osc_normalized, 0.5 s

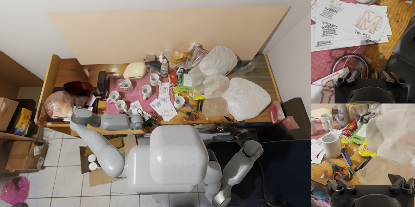R 300 -448 176, 74 32 -59, 41 -91 2, 89. L 340 43 11, 27 -44 -86, -85 -52 0, 32. Camera 14 16 1320, 35 1 -94, -2 -100 -2

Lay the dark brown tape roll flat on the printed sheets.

[0.000, 0.000, 0.000, 0.000, 0.000, 0.000, -1.00, 0.001, 0.003, -0.001, 0.000, 0.000, 0.000, 1.00]
